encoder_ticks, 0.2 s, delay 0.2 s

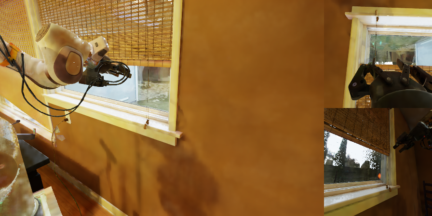R joints 0 -43 28 -163 7 187 14, 465 210 288, 88 19 -44, -21 98 -1, 79. Camera 64 -460 376, 67 68 -31, 72 -70 2
2052,1564,2370,197,2132,4175,2203,79

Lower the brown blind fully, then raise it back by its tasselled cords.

1985,1752,2358,318,2095,4230,2159,65
